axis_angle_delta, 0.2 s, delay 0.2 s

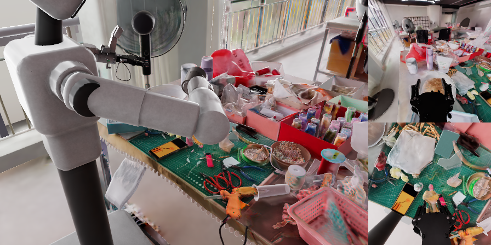R 438 -128 92, 18 12 -98, 55 -84 0, 36. L 469 331 265, 93 -26 -26, -28 -96 -2, 70. Camera -171 -846 713, 51 69 -51, 80 -60 0

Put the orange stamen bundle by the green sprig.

right position: -5.4 -0.7 -0.9; rotation: 0.01 0.03 1.00 16.8; gripper: 0.0
